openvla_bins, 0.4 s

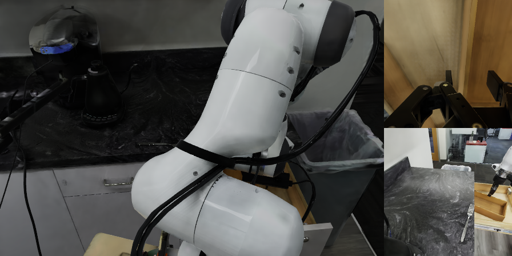R 231 192 1098, 4 66 75, -97 -15 19, 50. Camera 976, 0 -78 -63

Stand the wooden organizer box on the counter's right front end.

128 149 145 128 128 128 145
